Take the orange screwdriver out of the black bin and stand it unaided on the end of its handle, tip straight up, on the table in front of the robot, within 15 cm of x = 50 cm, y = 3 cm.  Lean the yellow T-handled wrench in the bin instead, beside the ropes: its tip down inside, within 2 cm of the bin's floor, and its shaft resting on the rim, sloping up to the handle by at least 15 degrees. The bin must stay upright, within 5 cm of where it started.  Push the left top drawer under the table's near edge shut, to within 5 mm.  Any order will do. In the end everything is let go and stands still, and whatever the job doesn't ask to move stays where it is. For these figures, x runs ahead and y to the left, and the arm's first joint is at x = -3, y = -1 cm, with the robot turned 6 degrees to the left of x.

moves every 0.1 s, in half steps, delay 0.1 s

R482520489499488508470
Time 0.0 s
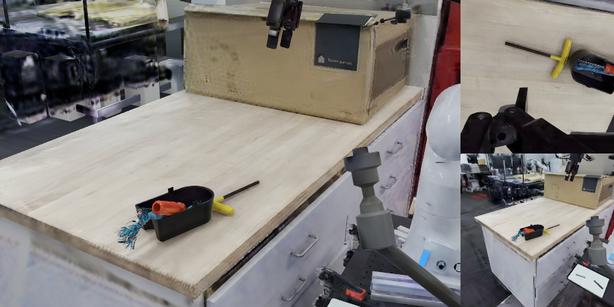C523 R528566544481598491461484409089e645515492

R463542477499474516470
R462542475497474516471
R455552466496470520489
R450554461494466523500
R459540468494472521500
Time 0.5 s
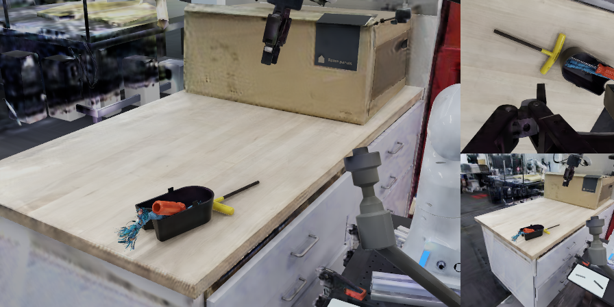C523 R523573541476596489474482405059e646515494

R455546466494468523500
R449550465495464526500
R457540470496470522500
R453548467494470521500
R447552464494466523500
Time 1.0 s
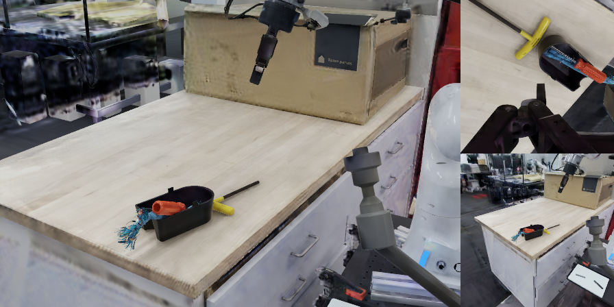C523 R515582535466592481496479402059e647515498

R454540472495472519500
R450548471496470520500
R445552468496466524500
R452540473496472520500
R450548471496470522500
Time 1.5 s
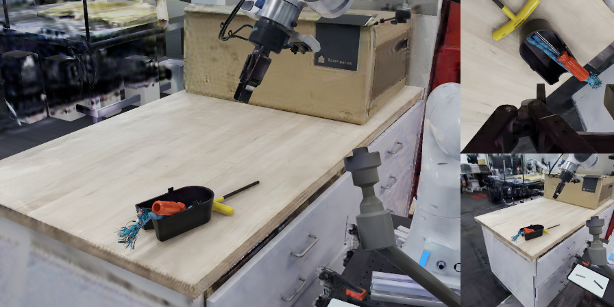C523 R507591530460587472518478404059e643513504

R445552468496466524500
R454542473496472520500
R450550473496470520500
R444552470498466522500
R452542475498472520500
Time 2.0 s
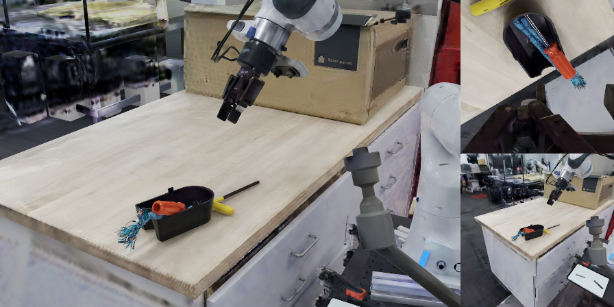C523 R499600524455581462539479410059e635511510

R445548476498472520500
R440550473498468522500
R445538480499474518500
R438546481500472520500
R433550476500468522500
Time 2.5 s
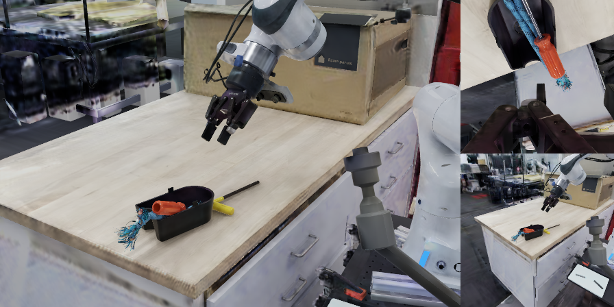C523 R492609518454575452557484420059e623510514

R443540480501472518500
R443544480499472518500
R443540480499472518500
R443538478498472520500
R453528488500480514500
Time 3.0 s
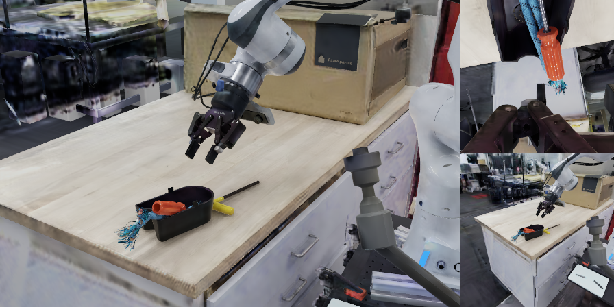C523 R485618513455569443572491432059e608510512

R457524490498482512500
R461518489498484512500
R463514489498486512500
R467514490498488512500
R471512491498490510500
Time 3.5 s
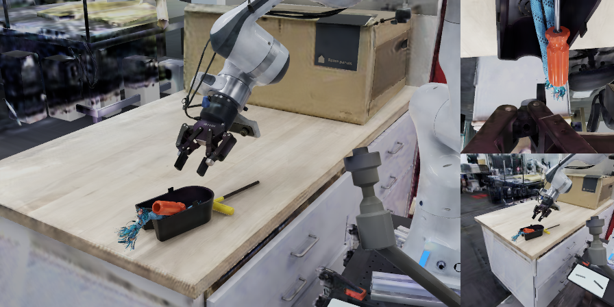C523 R480624510457566438580496440059e596512509

R473510493496490509500
R473508493496490509500
R473508493496490509500
R474508497497492508500
R480504500497496506500
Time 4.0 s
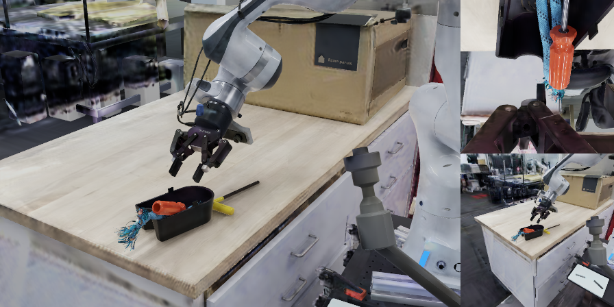C523 R478626509459564436583499445059e591513508

R481500503497498506500
R485496503497498506500
R487494502497498506500
R487492502
R489496504
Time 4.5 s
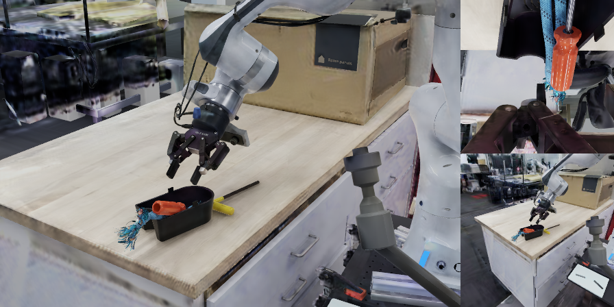C523 R476626508459564435584500446059e589514508

R493498505
R495502503
hold
hold
hold
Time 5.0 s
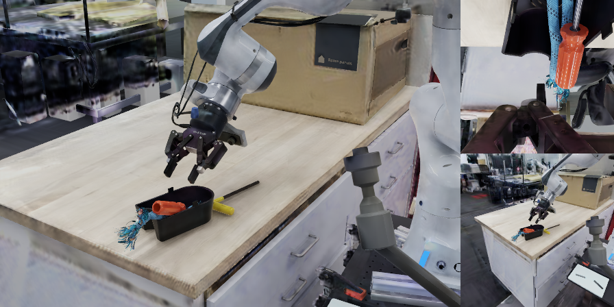C523 R475626509458563434584500446059e588514507

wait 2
R491516480
R478534462502502498500
R471552446
R466566441507502497500
R464564449507502497500
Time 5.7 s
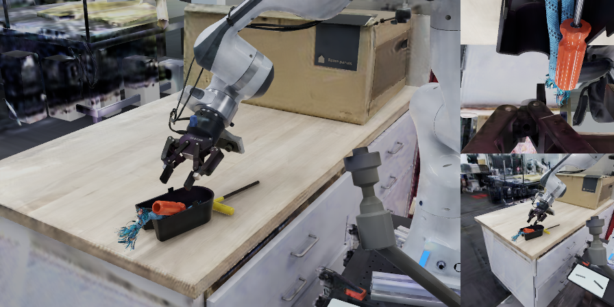C523 R473629504457561433584500446059e585515506

R467558458507500497500
R473544471507500497500
R479532482506502499500
R485518491506502499500
R492508497506502501500
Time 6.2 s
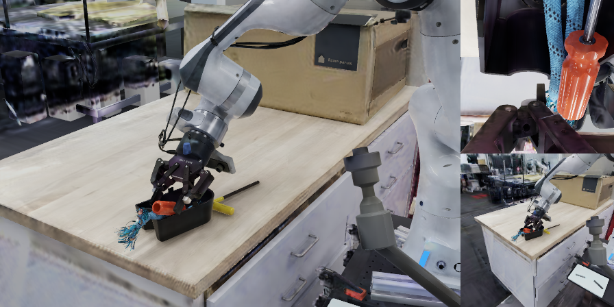C523 R468638496459562434584499446059e577519502

R496502499
hold
hold
hold
R498502498504502499460
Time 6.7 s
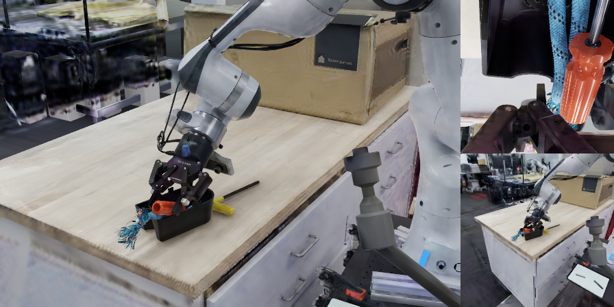C523 R467639496458563434584500446059e576520502

R500500498502502498460
R502498498500502500460
R502496500500502500461
R504498501498500498473
R504498499498500498473
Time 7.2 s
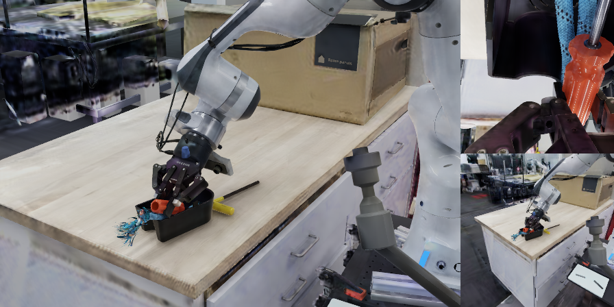C523 R467639496458564436584501446028e576520501

R504498499498500498473
R504498499
R504498499
R504498499
R504498499
R501470494500500498490
R500442490503500496490
R496400487512502488490
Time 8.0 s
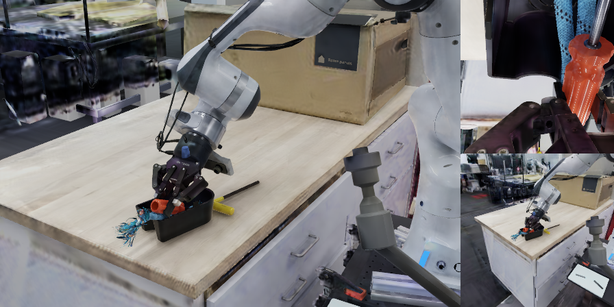C523 R467638496458564436583499445028e578519502

R492364486522504480490
R497368508529506473490
R505386529532508471490
R521434563532508469490
R529474586535510466490
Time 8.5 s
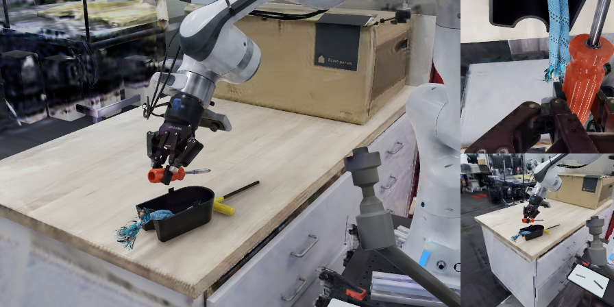C523 R467619496469579447581493442028e589514503

R522498569525506474490
R522504569525504474490
R525504574526504470490
R517502562523502476490
R518500570523504472490
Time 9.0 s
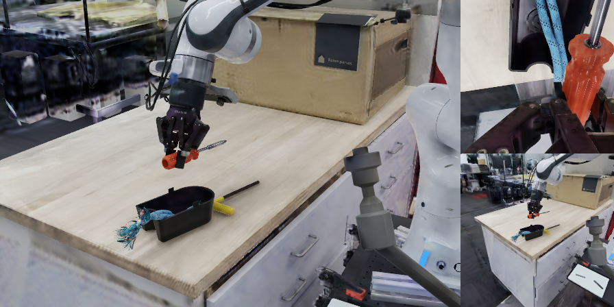C523 R474618509482591463576489436028e592513505

R520502581528504468490
R514504572525504472490
R512508579528504470490
R515512588530504467490
R511512575525504472490
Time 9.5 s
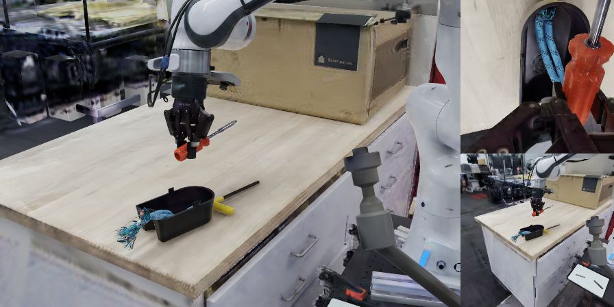C523 R480618521497597476572486432028e591513505

R510512581528504468490
R514512590531504465490
R511510577528504470490
R512512583530504469490
R516514590533504465490
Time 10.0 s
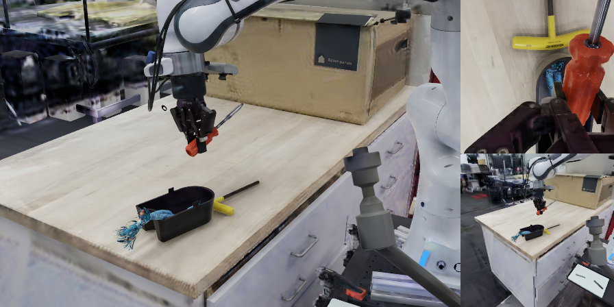C523 R485620533514599491566484427028e585515504

R511510575528504470490
R512512581528504468490
R514514590531504465490
R511512577528504470490
R512516583530504469490
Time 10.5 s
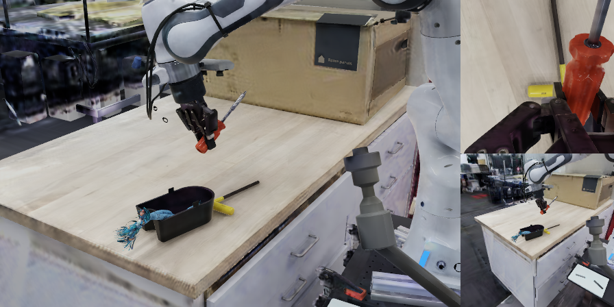C523 R491622545531595505560484422028e577519502

R517518588533504463490
R513512573526504470490
R512516579528504466490
R515518588533504463490
R511512575528504468490
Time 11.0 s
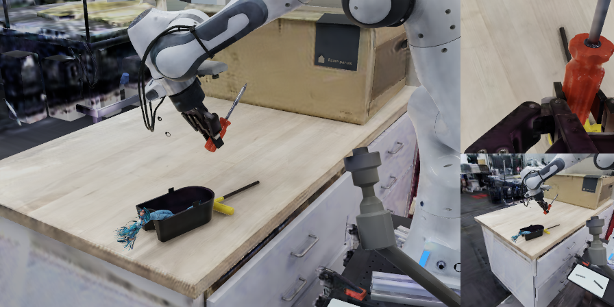C523 R496625557547587517555486417028e567526501

R512518581528504466490
R515520588531504463490
R511514575526502470490
R512520579528504468490
R515522584531504465490
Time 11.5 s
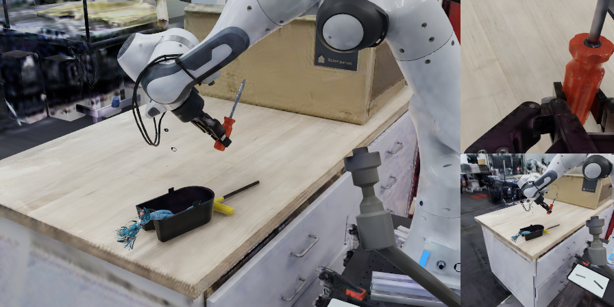C523 R500629569562574527549490414028e557535501

R514514572528504468490
R513526577526504468490
R514534580526502468490
R515536584526502468490
R508528567521502475490
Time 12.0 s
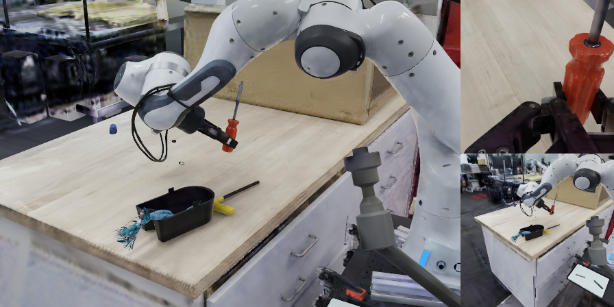C523 R505634581574558534545495411028e549546502

R506526558516502478490
R501522549513500482490
R502518545513500484490
R503518541511500486490
R502516537510498488490
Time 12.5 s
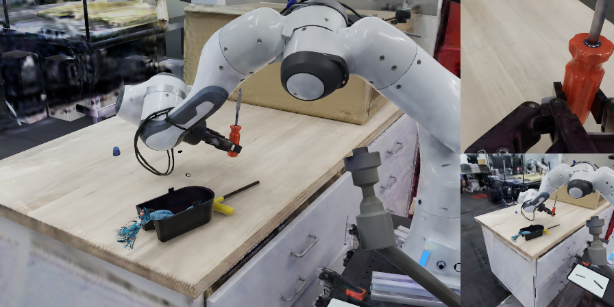C523 R508641589580549536542498409028e543556505

R500512533508498487490
R499510530508498489490
R499510528508498489490
R499508528508498489490
R501510529506498489490
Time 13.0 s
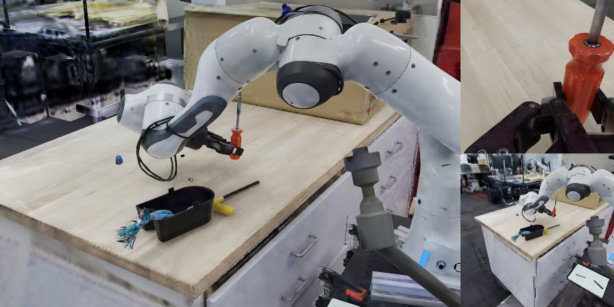C523 R509644592581545537542499409028e541559506

R499506526506498489490
R498504522506498491490
R495500519503498492490
R495498515503498492490
R495496515503498492490
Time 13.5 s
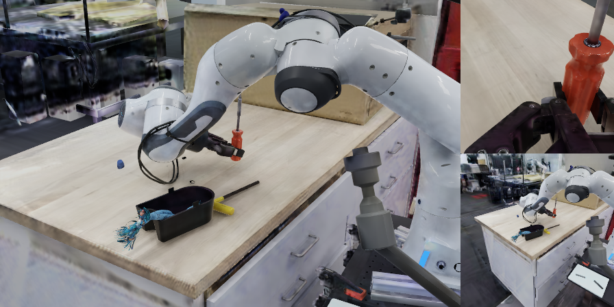C523 R510645594582544537542500409028e541562507

R496496513503498492490
R496500511503498492490
R496502509
R497502506
hold
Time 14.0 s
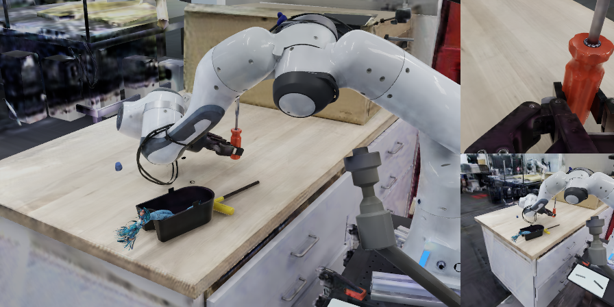C523 R509645595583540539542501409028e540564508

hold
R500496498
R502496498
R502496498
R504498499
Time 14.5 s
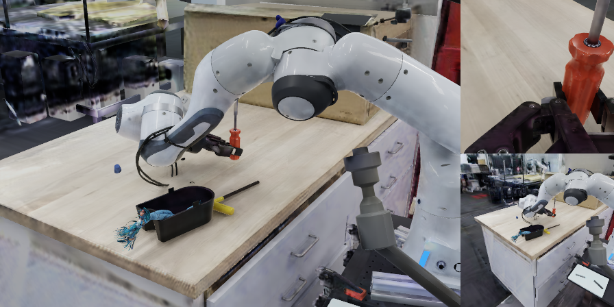C523 R509645596583539539543500410028e539565508

R502498498
R502498498
R502498498
R502498498
R508510499498500498490
R514522502497498493490
R514528502497498493490
R512532502499498494490
R506532501
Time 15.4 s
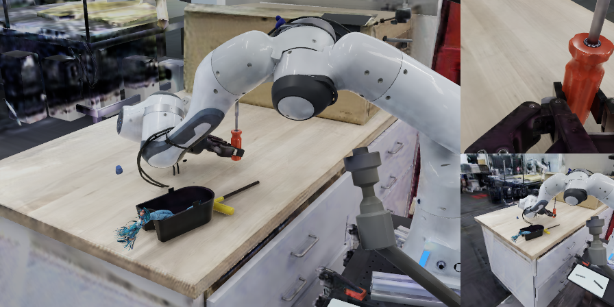C523 R510646596584539539543498410028e539566508

R504530503
R501526504
R499522506
R499518506502498500540
R497516506502498500540
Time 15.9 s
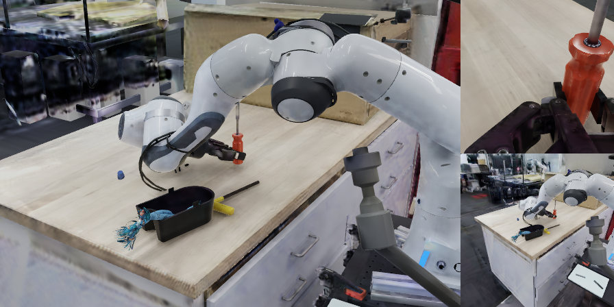C523 R511648595584538538543497410028e539567508

R497516506502498500540
R497516506502498500530
R497516506502498500517
R497514506
R499510504
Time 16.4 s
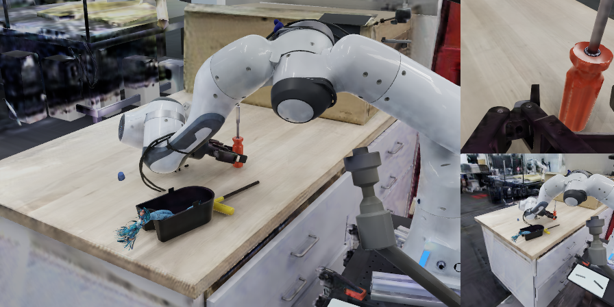C523 R511649596584538539543497410068e539567508

R498506502
hold
hold
R496498499
hold
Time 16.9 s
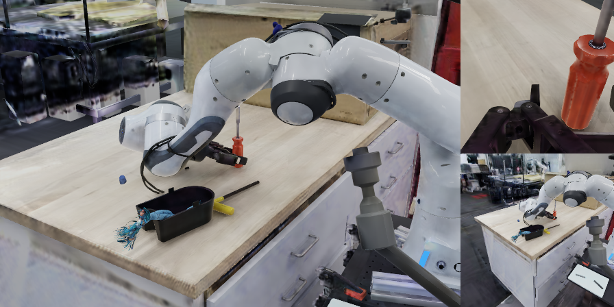C523 R511651596584537540544497410068e539568508

hold
R479488490
R457478478
R441464465492498511500
R432458457484494520500
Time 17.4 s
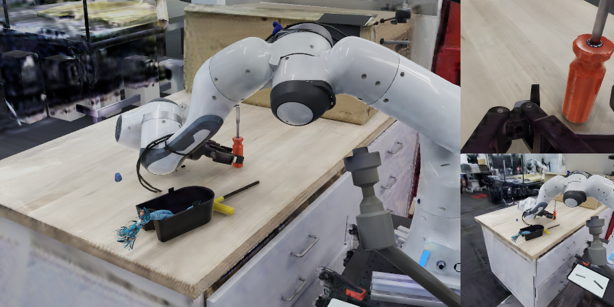C523 R507649595583538540544498410068e539567508

R447462442474492530468
R469464425465490536468
R488470406460490544470
R507474392457490545487
R522480378455488545500
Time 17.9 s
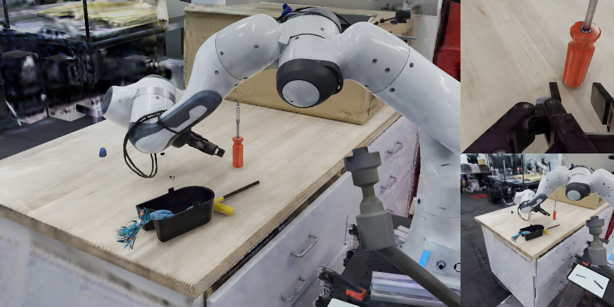C523 R495643589571556542551499414036e543557507

R529484373454488543500
R531490371454486543500
R531490373456486543500
R530492375455486545500
R530490375455484545500
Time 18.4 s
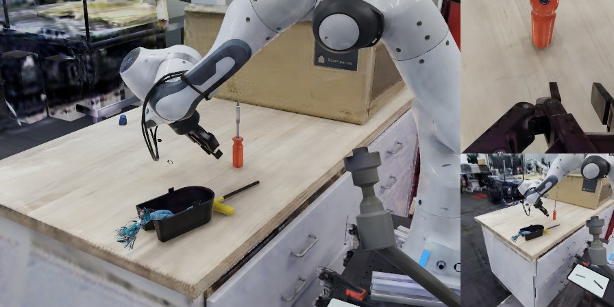C523 R493639573549580534559498419036e559534504

R528488375456484543500
R529488373456484543500
R530492400464488530500
R529492406466488529500
R526496413469488527500
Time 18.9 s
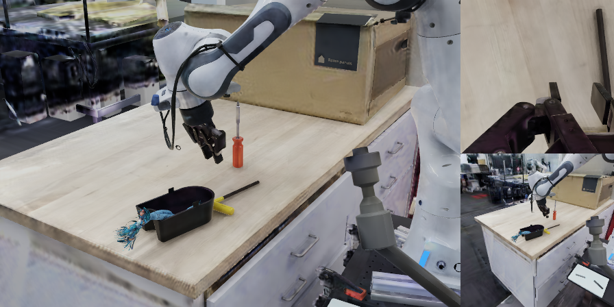C523 R493636558525595521566499425036e577519505

R519498414471488527500
R523498429476492520500
R522498433476492518500
R521496439479492517500
R519498440479492515500
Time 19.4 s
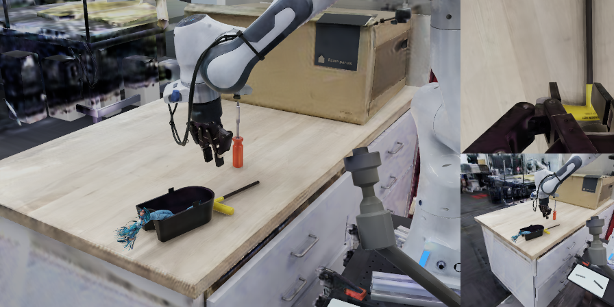C523 R493634550512599512570501428036e587515507

R520498443479494515500
R520498445481494513500
R520498447481494513500
R520498447481494513500
R519498451482494511500
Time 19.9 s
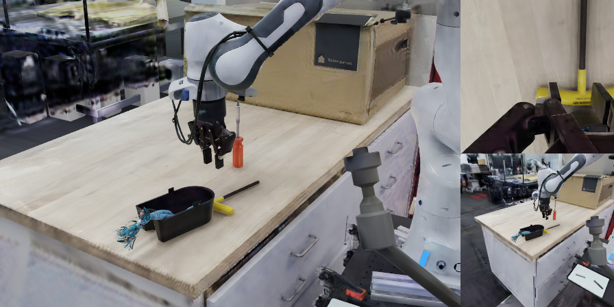C523 R493634545505600507571502430036e591513508

R520498459484494509500
R521500463487496506500
R520500467489496504500
R520502469489496504500
R518502469489496504500
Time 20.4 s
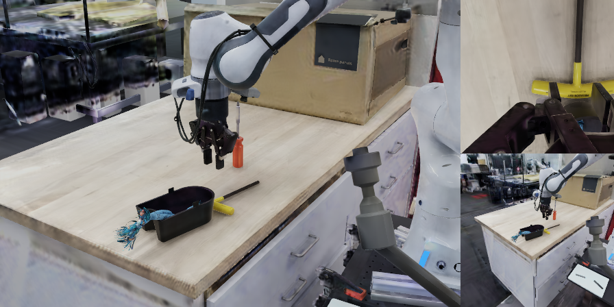C523 R493634543502600504572502431036e594512508

R517500473491498503500
R513498482493498503500
R506498489
R501498496
hold
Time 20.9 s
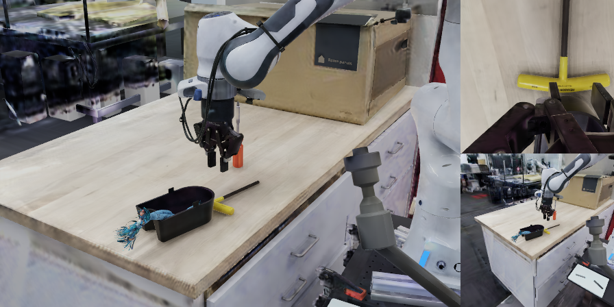C523 R496633539500600500573500432036e597511509

R497502504
R497504504
R497504504
R497504506
R497504506
R497504504
R495504503
R496504501
R495504503
R495504503
R497504504
R497502504
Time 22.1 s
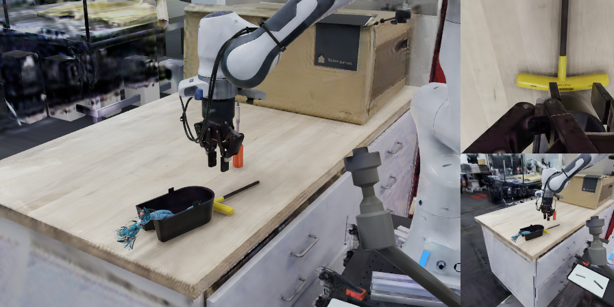C523 R496633539500600500573500432036e597511509

R496500501
R496498501
R496498501
hold
hold
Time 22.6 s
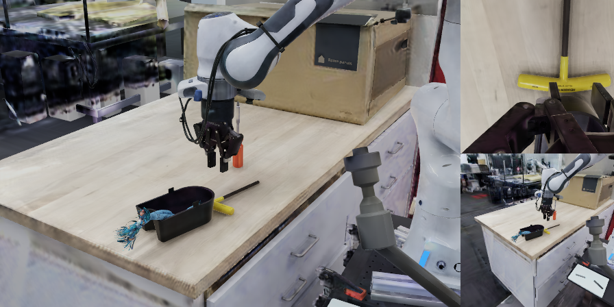C523 R496634539500600500573500432036e596511509

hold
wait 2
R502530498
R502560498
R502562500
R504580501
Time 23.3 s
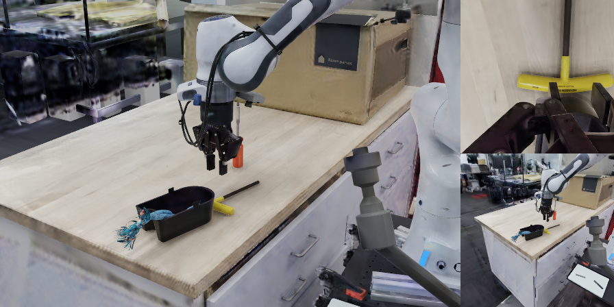C523 R495637539500600499573500432036e594512508

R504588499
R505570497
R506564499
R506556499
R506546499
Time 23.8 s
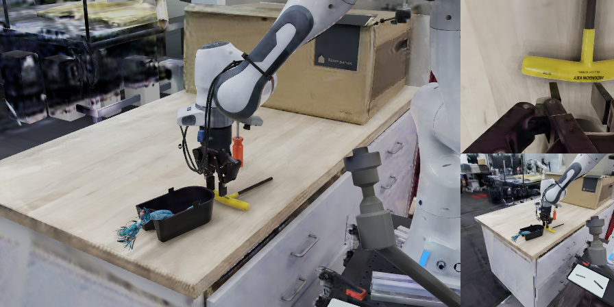C523 R495650539501600500573500432036e585515506

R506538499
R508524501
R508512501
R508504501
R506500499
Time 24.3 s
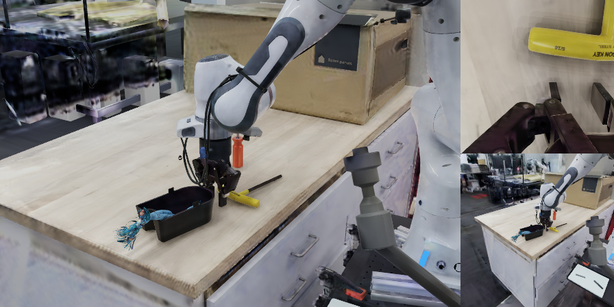C523 R495656539501600501573500432036e580517505

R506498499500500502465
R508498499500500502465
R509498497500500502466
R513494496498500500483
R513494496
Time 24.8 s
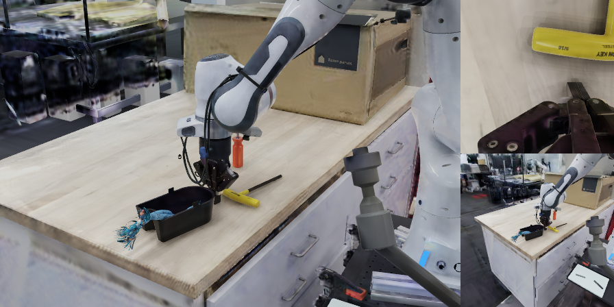C523 R494656540500600501573501432002e580517505

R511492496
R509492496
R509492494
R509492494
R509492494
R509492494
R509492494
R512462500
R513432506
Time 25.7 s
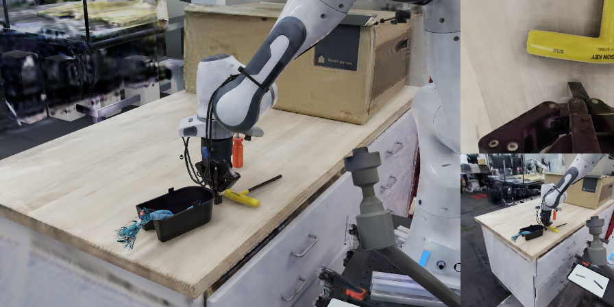C523 R495656539500600500573500431001e582517506

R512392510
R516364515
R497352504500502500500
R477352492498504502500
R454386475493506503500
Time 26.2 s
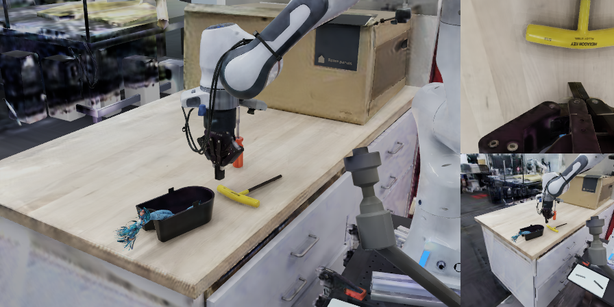C523 R496637538499600496574499433001e594512508

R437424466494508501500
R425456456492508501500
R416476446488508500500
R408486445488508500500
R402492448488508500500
